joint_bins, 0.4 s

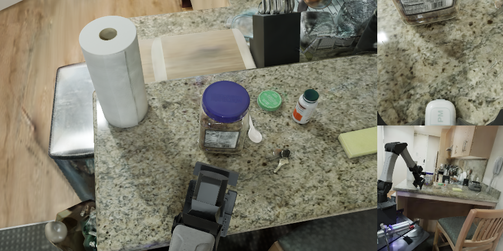R joints 16 106 60 -7 0 0, 399 117 13, 57 17 -80, 28 -96 0, 55. Camera 144 6 817, 47 30 -83, 55 -83 1

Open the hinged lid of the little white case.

127 142 178 42 128 127 195
